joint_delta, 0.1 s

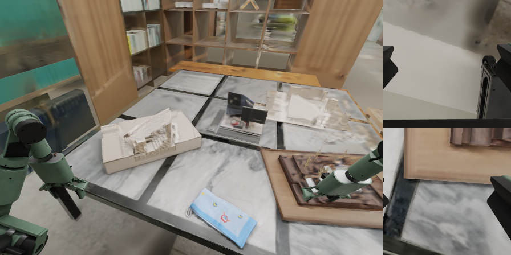R joints 115 -71 -64 -118 26 134 7, 495 -459 160, 26 0 -97, -2 -100 0, 75. L joints 49 82 -88 -109 -32 143 -37, 496 440 173, 0 -1 -100, -2 -100 1, 75. Torso joints 367. Base. Head 0 36. Camera 101 0 762, 82 0 -58, 0 -100 0

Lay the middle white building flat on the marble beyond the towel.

B509504506
